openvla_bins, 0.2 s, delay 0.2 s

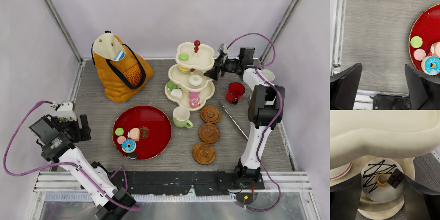R 223 -210 1035, -88 -22 42, 41 -79 46, 60. L -351 80 823, -5 -34 94, 100 -8 2, 71. Camera 961, -2 -50 -87

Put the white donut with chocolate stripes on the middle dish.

128 128 128 128 128 129 139 128 128 128 128 128 128 212
